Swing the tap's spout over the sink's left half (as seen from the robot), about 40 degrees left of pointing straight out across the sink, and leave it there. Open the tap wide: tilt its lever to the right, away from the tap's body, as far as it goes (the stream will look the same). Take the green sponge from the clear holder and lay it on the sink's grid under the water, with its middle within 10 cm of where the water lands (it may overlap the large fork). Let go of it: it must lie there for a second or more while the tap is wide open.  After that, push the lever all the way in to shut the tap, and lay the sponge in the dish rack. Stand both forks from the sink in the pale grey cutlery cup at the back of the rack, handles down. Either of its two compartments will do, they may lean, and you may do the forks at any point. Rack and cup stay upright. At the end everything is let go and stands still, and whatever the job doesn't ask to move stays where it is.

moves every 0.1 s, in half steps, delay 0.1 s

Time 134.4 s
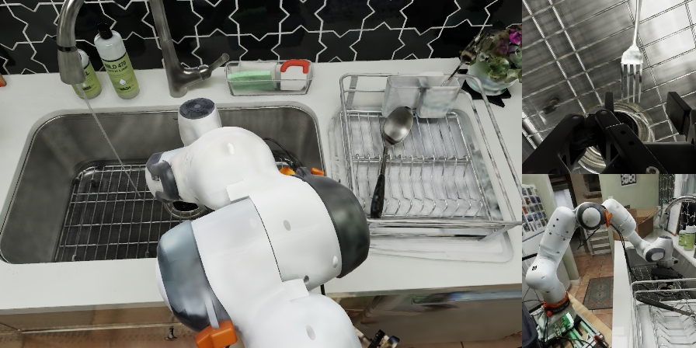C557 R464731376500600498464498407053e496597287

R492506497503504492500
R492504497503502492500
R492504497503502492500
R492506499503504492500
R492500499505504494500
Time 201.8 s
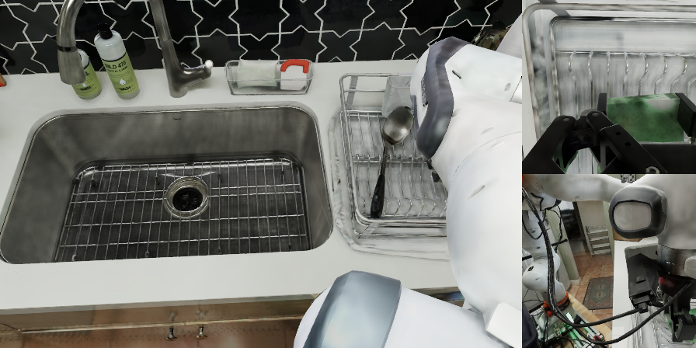C557 R587663348501600495400501502064e526568250

R501544514510500503490
R501536514510500503490
R501532514512500503490
R501530514512500503490
R501530512510500503490
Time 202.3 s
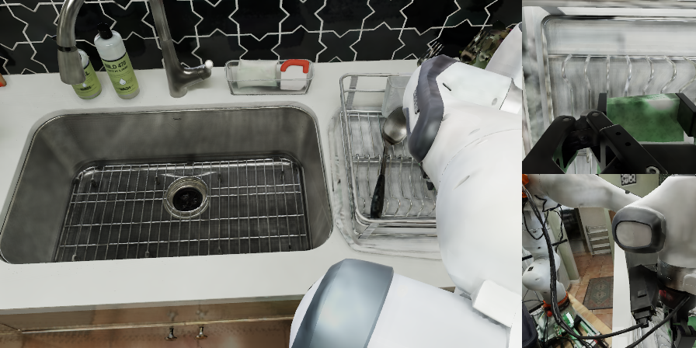C557 R587670348501600495400501502064e526569252

R501528512510500503490
R501528514510500503490
R501524514510500501490
R501518514510500501524
R501514512510500503524
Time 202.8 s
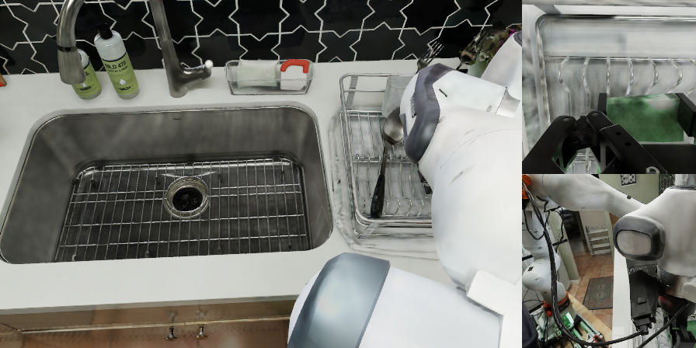C557 R587673348501600495400501502064e526569254

R501510512510500503524
R501508514510500503517
R501508512510500503508
R499508514510500503500
R499508510508500501500
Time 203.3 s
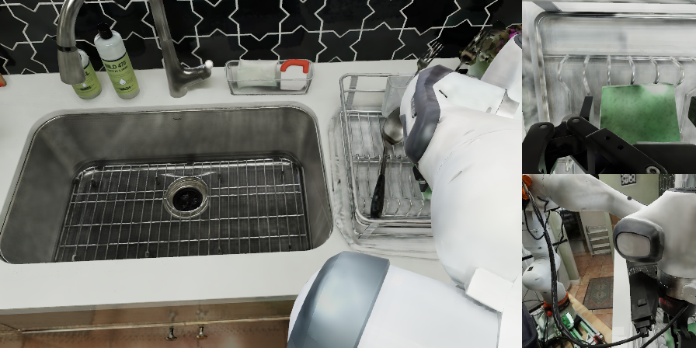C557 R587674349500600498400500502088e526570254

R499506506
R498502502
hold
hold
R498496500
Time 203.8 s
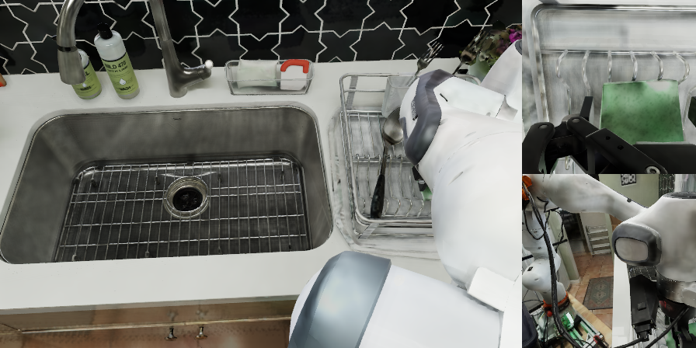C557 R587675350501600500400501502088e526570254

R498496498
R498496498
R498496498
R498496498
R498496498
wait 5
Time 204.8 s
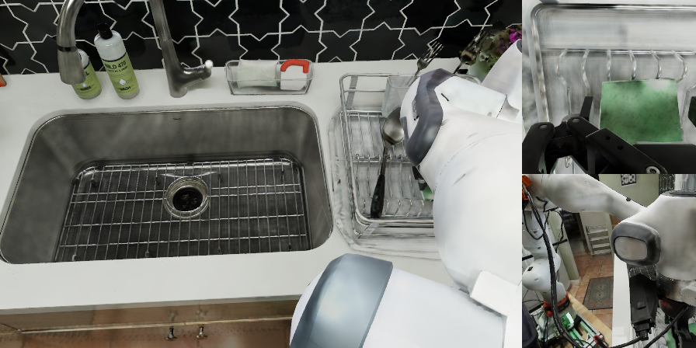C557 R587675349500600500400500502088e526569252

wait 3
R500458500
R500416500
R500376498502500500500
R503348494
R503342486512502499500
R504344478522504498500
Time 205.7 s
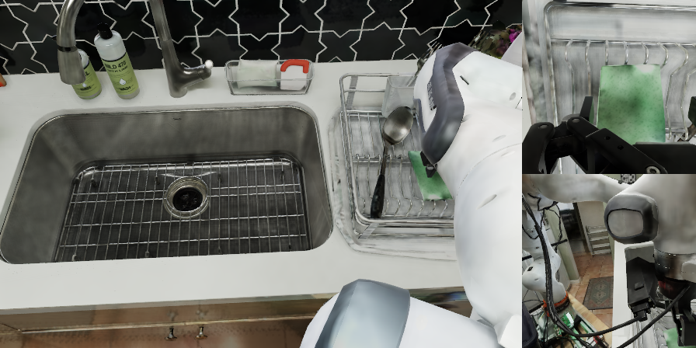C557 R587659350499600504400499500088e527567246

R503360470532504497500
R499374462538504499500
R496390455542504500500
R494400457546506498500
R491438467534506499500
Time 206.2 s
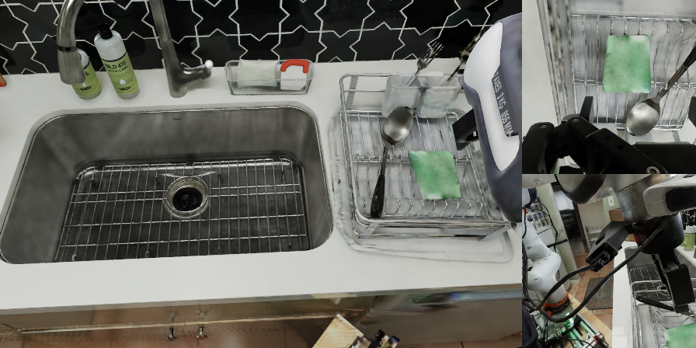C557 R589633346500597526400500500088e530565225

R488470479520504500500
R491498491508504499500
R498512502
R503516508498506496500
R507514509496506498500
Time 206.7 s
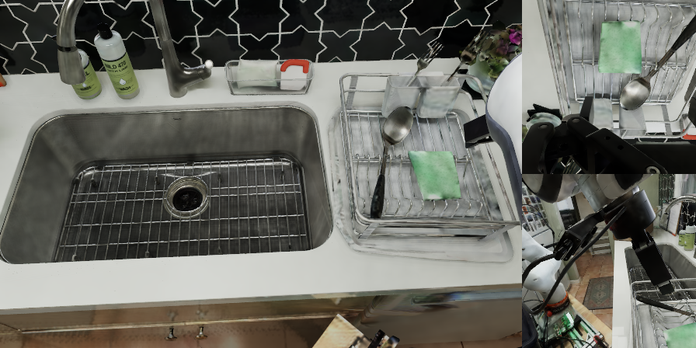C557 R586626342499592539400499499088e531566210

R509510507496506498500
R509504507
R510502505
R508498505
R506496503
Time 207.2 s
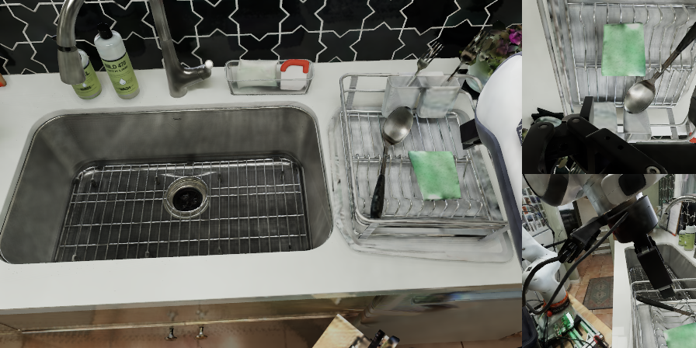C557 R587628342501593537400500502088e531566211

R504494502
R504494502
R502496500
hold
hold
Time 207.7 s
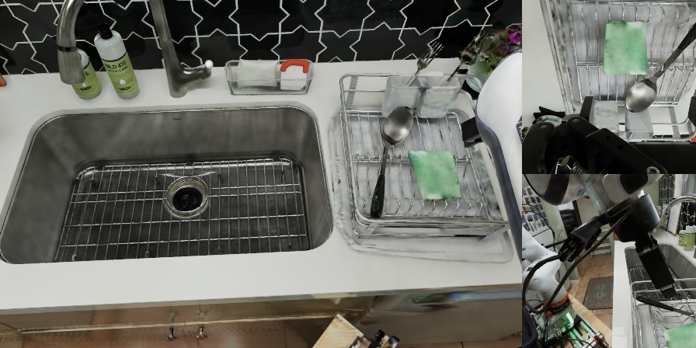C557 R587627343501593538400500502088e531566212

hold
hold
hold
hold
hold
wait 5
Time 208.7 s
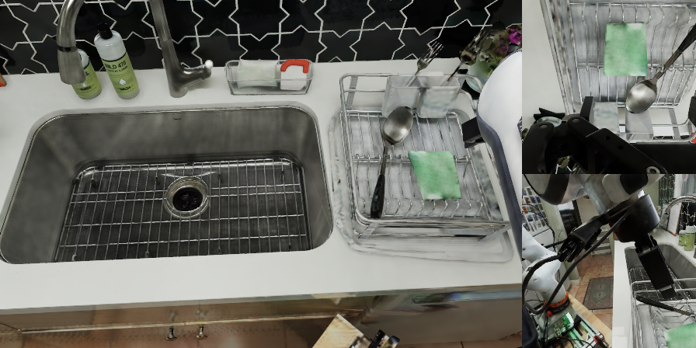C557 R588627343501593537400500503088e531566212

hold
hold
hold
hold
hold
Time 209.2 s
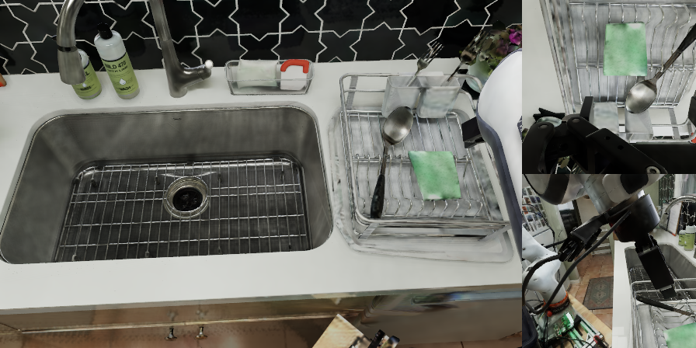C557 R587627343501593537400500502088e531566212

done
